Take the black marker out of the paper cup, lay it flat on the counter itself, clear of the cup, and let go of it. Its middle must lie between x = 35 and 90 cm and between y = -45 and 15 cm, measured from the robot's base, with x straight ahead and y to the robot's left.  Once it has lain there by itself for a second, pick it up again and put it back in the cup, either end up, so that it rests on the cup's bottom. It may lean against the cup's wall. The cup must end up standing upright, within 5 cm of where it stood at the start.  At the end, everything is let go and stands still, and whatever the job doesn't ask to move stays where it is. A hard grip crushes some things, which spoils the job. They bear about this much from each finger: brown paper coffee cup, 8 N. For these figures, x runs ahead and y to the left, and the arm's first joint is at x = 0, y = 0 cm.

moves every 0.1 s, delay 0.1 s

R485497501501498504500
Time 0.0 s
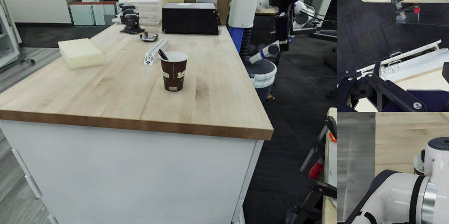C534 R582546401536593507454524415088e650438332

R470494501502496507500
R463493501502495509500
R454491500501494510500
R450490501501493511500
R445490502501493512500
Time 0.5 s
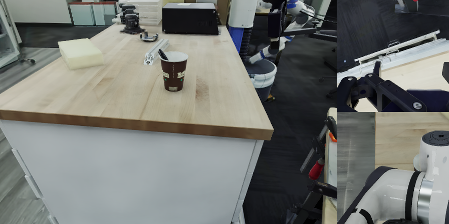C534 R572544401526596511456522413088e649438332

R456492502500494509500
R455493502500494510494
R452493502500493511494
R447493502500492512500
R456494501500494509500
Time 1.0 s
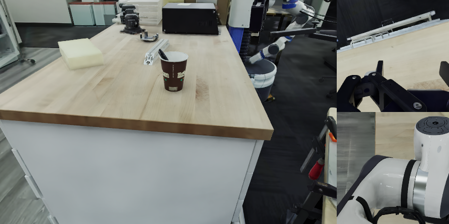C534 R556542401512598514460518410082e647437335

R455494501499493509495
R452494501499493510495
R446493502499492512500
R455495502499493510500
R454495502499493510492
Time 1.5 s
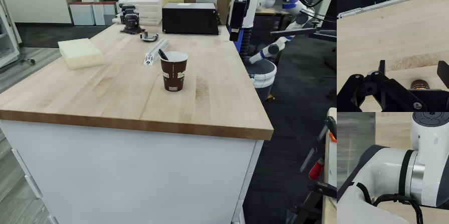C534 R543540401501599515464514408077e643437337

R452496502499492511492
R446495502499491512494
R456496502499493510500
R454497503499493510490
R452497504498492511490
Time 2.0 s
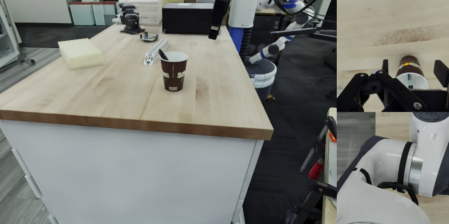C534 R527539401486598514471509405066e637437340

R446497504498491512492
R456498504499492510500
R454499504499492510487
R453499504499492510487
R451499503498492511490
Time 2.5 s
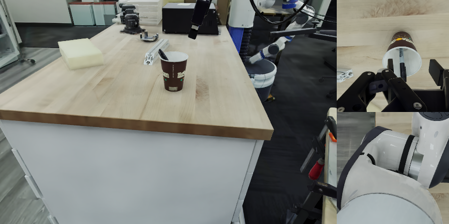C534 R513538401474596510479505402051e631438344

R454499504498492510500
R460500505499493509489
R466499505499494507489
R471499504500495506491
R475498503500496505500
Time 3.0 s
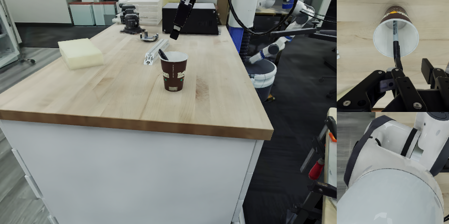C534 R501539401464593506486501401034e624439347

R478498503500496505500
R480498503500497505500
R481498503500497505500
R481498503500497504500
R482498502500497504500
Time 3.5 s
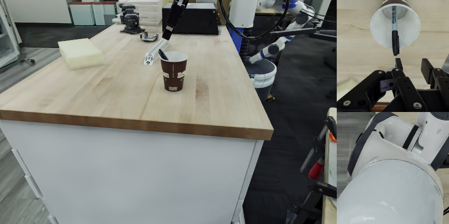C534 R496539401460592504489499401034e621440349

R485498502500498503500
R488498502500498503500
R490497502
R491497501
R492497502
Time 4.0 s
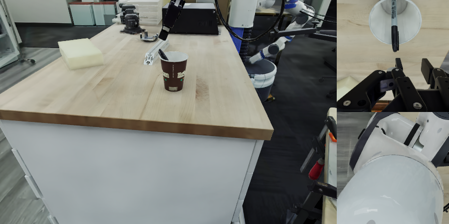C534 R493539401459591502491499400034e619441349

R493497501
R494498501
R496499501
R498499501
hold
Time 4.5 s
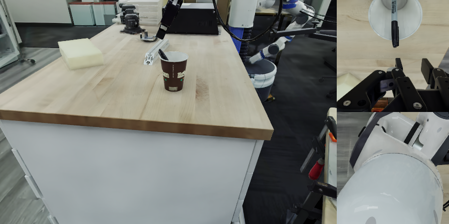C534 R491539401457590502492499400034e618441349

hold
hold
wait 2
R501510507500499500500
R502518513500497500500
R502519514500497499500
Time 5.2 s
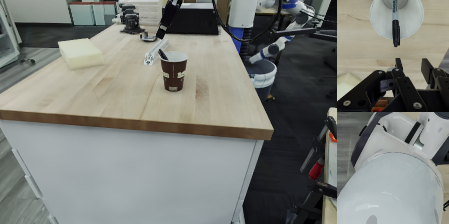C534 R492540403457590502493499400034e617441350

R501523513
R500521511501498500500
R499519508
R500516507
R501514505
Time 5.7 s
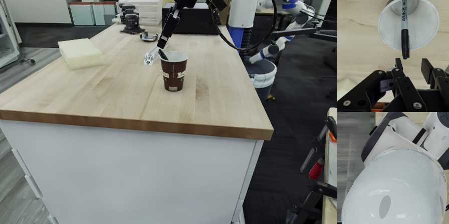C534 R492548406457590501496499400034e613443352

R501512504
R501510503
R502510502
R502510501
R502509501
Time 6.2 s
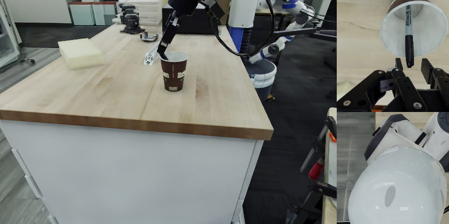C534 R491552407457590501496499400034e611444353

R502506500
R502504499
R502502499
R503501499
R503501499
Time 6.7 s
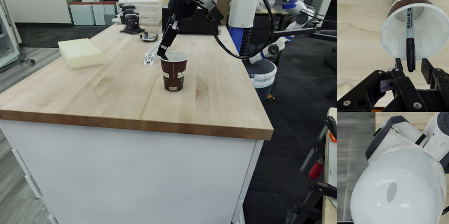C534 R491553407457590501496499400034e610444354

R503501500
R503501500
R503501500
R503500499
R502500499
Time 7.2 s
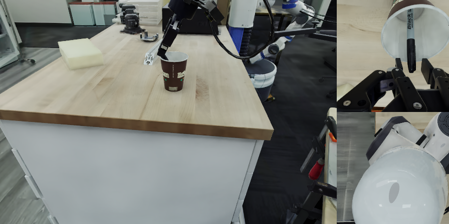C534 R491553407457590501496499400034e610444354

R501499499
R501498499
R501498499
R501498499500500500466
R501498499500500500466
R501498499500500500469
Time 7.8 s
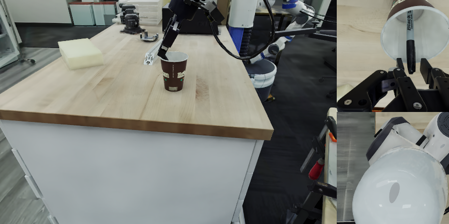C534 R492554407457590501496499400026e610444354

R501498499500500500479
R501499499500500499487
R501499499500500499488
R501500499499500499488
hold
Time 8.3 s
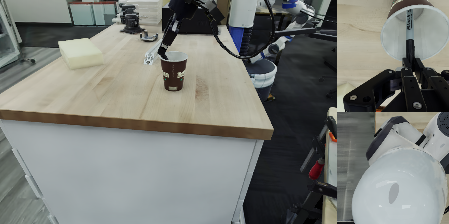C534 R492553407457590501496499400013e611444354

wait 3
R497483500499500497490
R492466501500500494490
R481453503500500488490
R471447504499501483490
R463453505499501478490
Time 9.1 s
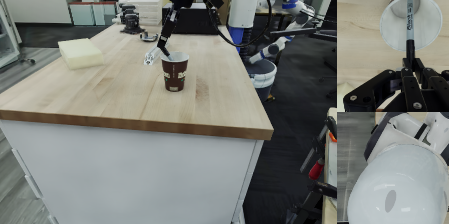C534 R491545406465593500497499400012e611444354

R457463508499501476490
R454476511500502477490
R452487514500502479490
R459499514501502485490
R467505513501501491490
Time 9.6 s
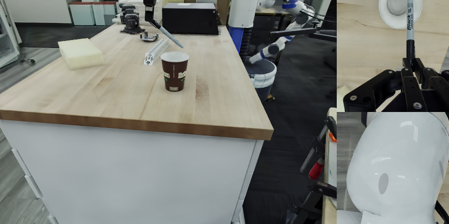C534 R483529404491600498496498400012e601450357

R476509511501501496490
R483507508
R488505506
R490503504
R490503503
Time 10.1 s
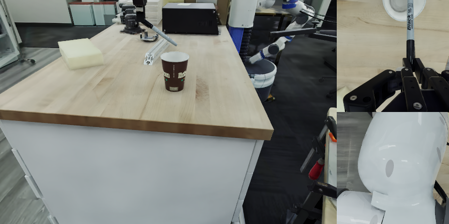C534 R478530407497600498495498400012e591457360

R492502502
R495501502
R498500501
hold
R502498500
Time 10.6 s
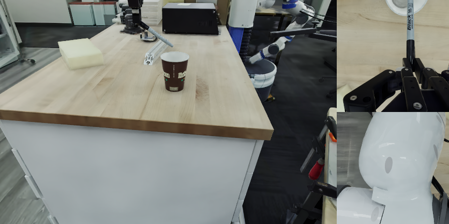C534 R476531407497600499495499400012e589459360

R502499500
R502499499
R502500499
R502500499
R502500499
R502500499
R502500499
R502500499
R502500499
R502500499
R502500499
R502500499
R502499499
R502499499
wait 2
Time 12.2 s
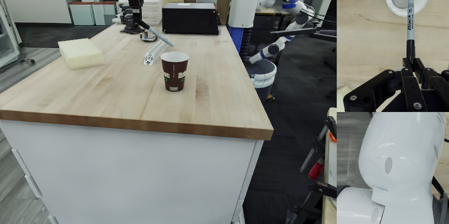C534 R476530407497600499495499400012e590459360

hold
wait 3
R507504492500496496490
R517507483500492491490
R527511473500487486490
R533512467501485483490
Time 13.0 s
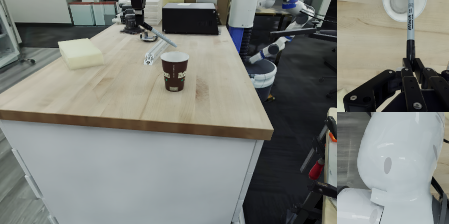C534 R479532405501600499499499400012e590458359

R527509473501487486490
R528508473502487486490
R531508473502486485490
R527507478502488487490
R529508475502487487490
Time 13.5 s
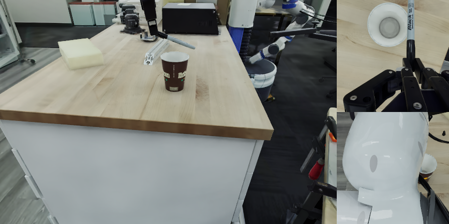C534 R491536393521598503516499401012e590457356

R531509473503486485490
R527507478503488487490
R527513477504488487490
R527518477504487487490
R527520479504488488490
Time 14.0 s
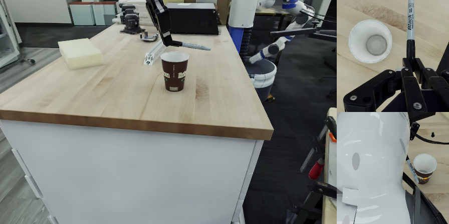C534 R500541385536593511529500404012e591456352

R523528481503489489490
R520533484503490490490
R517538486503491491490
R511544490503492494490
R505548493503493496490
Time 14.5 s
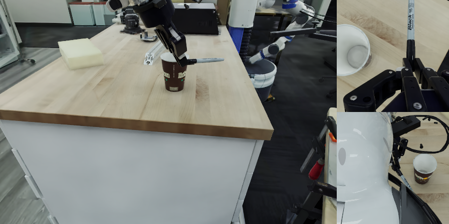C534 R509553378546587519540499408012e590456349

R501552495503495497490
R498538498502497498490
R496539498502498499490
R495541498503498499490
R494539498503498500490
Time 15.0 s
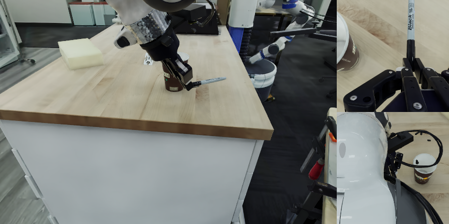C534 R512568376549584522545498411012e587458348

R493539498
R492537499
R492526501
R491516502
R491508502
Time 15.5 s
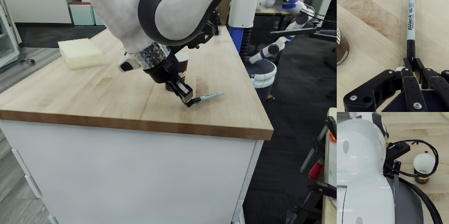C534 R513579375549584524547498412012e584461348

R491504502502501501530
R491504502502501501530
R491504502502501501529
R491504502501501501520
R492504501501500501512
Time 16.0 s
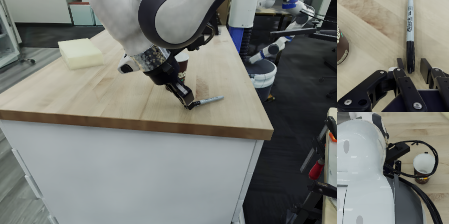C534 R512579375549584524546499411039e583462348

R494503501
R497502501
hold
hold
hold
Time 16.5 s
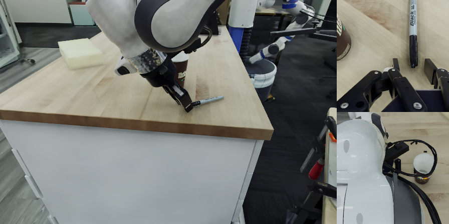C534 R510580375548584525546500411042e582463348

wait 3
R498490497
R494481494
R492474491
R493469489
R498475491
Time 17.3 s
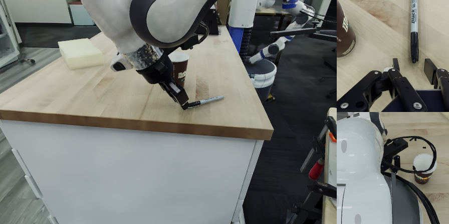C534 R507576374547584526547502412042e582463348

R502482493
R505489495498501498500
R507493496498501498500
R507495496498501498500
R506495496498501498500
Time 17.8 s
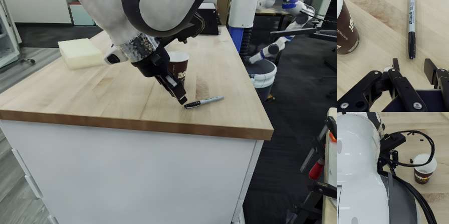C534 R506573374547584527547502412042e582463347

R504496496
R502497496
R500499498
hold
hold
